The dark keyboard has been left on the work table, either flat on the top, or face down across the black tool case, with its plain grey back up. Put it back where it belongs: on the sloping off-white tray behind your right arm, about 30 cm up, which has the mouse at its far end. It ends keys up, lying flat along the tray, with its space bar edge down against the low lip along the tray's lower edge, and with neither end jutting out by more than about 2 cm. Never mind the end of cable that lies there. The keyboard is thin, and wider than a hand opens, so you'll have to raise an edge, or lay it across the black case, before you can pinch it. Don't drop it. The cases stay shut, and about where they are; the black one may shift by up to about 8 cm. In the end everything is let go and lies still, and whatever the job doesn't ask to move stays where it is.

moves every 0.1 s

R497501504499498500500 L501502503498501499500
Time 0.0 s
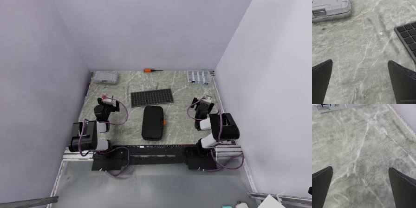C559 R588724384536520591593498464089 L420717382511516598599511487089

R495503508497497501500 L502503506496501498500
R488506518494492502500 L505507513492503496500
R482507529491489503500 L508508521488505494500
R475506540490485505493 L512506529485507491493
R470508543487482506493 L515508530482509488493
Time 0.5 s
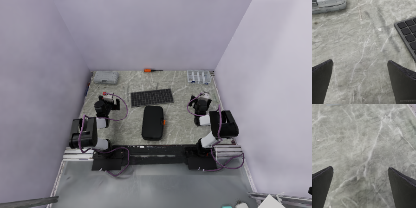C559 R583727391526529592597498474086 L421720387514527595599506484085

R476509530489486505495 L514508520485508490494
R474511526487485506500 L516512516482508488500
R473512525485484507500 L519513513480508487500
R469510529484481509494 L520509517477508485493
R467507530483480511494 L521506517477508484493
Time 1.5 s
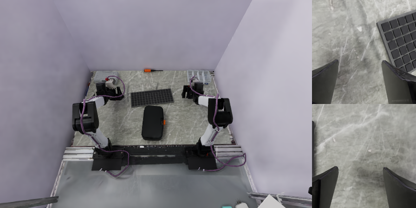C559 R562732410482560578598515512071 L429727400536560571593470478069

R468496503480482516500 L526500498472507482495
R469496501480482516493 L526500498472508482493
R470497500479482515495 L527501496472508482495
R472498500479481514492 L527499494472508482492
R473498499479480513495 L527497492472508481495
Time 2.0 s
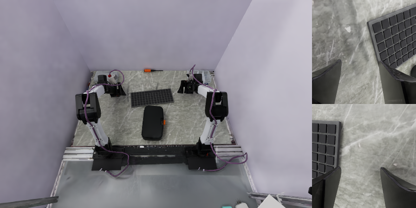C559 R551731415456570556590537525061 L434729404552571547584448486058

R474496496479479514492 L527494490471507481492
R476494493479479515495 L527491490471506480495
R477491488479480516491 L527490488471505480492
R477489485479481518494 L528488486471505480495
R477489481480483518492 L528491484474504481494
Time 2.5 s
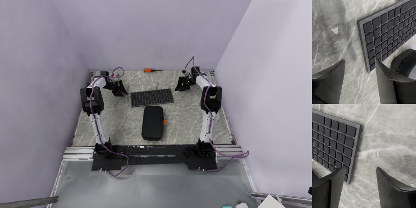C559 R544730418438572532578553532051 L439730405564572526575434498049

R478489480482485518500 L526493485478503483500
R483491480486489515500 L523492485483502486500
R486492482489491512500 L519492489488501489500
R488493486492494510500 L517491494492501491500
R488494491495495509500 L515492497495501492500
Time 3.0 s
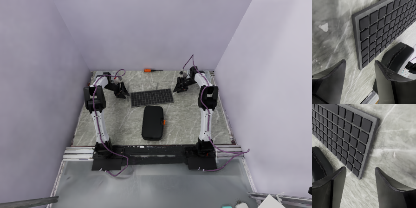C559 R539731414426566513566568531047 L443733402571569513568428508046

R490495493496496508500 L514493498496501493500
R491497495498496507500 L513493498496501493500
R492498497499497506500 L512492499497500494500
R493496498500497505500 L511491499497500494500
R493495498500498505500 L511490499498500494500
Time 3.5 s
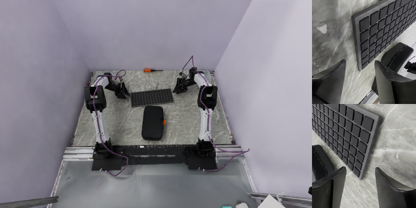C559 R538732413424565510564571529047 L444734402572568512568427510046

R494495498500498504500 L510490499498501494500
R494495499500498504500 L510490499498501494500
R494495498500498504500 L510490499498501494500
R494495498500498504500 L509491499498501495500
R494495499500498504500 L507493499499500496500
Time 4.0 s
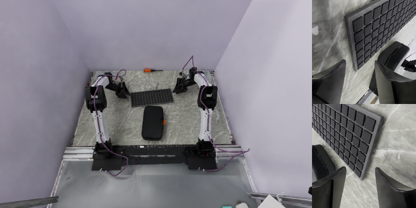C559 R538731412423563510563572530047 L446732402575566511565425510046

R495496499500498503500 L504496499
R496497499 L501498499
R498498499
R499498499
hold
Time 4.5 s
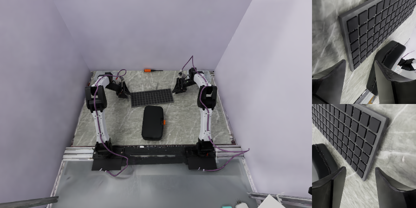C559 R537731412421561508561573531047 L447731402576564511563423511046

L498501499
L498501499
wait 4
R499501501 L499502498
R498503502 L500502498
R496507502 L501505498
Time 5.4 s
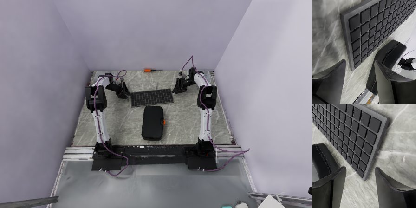C559 R537731412421561508560573531047 L447732401576564509563423512046

R495511503 L501506500
R495515503 L502509502
R496518502 L502510504
R496517501 L504509506
R495517499 L506508506
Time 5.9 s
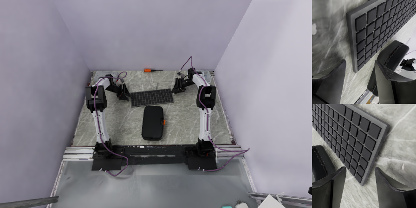C559 R535733413421561509560573534047 L448735400576564509563423513046

R493515497497502499500 L509506505
R491514495496502499500 L512505504
R491511496496502499500 L512504504
R492510496497502499500 L511503504
R495509496497503499500 L508502504
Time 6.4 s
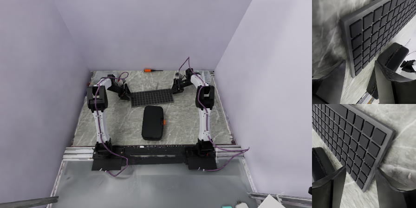C559 R531734413421561508559573534047 L451736401576564510563423512046

R497509496497503499500 L506502503
R495505494496502501500 L508500502501502499500
R490503491495500503500 L511498501501502497500
R482501486494498505500 L517495500501504495500
R475499482493496507500 L522493500501504492500
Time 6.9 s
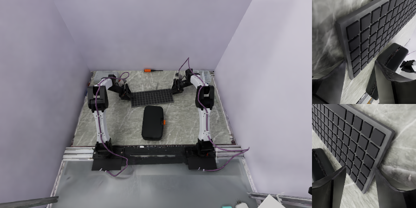C559 R531735413421561508560573533047 L452736401576564509563423512046

R469496478491495510500 L526490499501505490500
R462494474490493512500 L531488498501506488500
R460488473490493513500 L533482497501506487500
R458483472489492514500 L535477497501506486500
R458476472490492515500 L536470497501506485500
R457469473490492516500 L536464497501506484500
R456462474491492517500 L537457498502506484500
R456455474492492517500 L538450499502506483500
R456450475493492518500 L538445499503506482500
R469454483496495513500 L532443502504505485500
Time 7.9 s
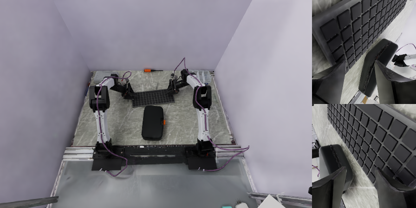C559 R519729406414551497548582532047 L460731399583556505555418511046

R491459496499500508500 L516453504505503490500
R503462504501503505500 L506459506505501493500
R505467504501503503500 L502466506505500495500
R504471503502502503500 L501472506505500497500
R503474502502502502500 L501474506505500497500
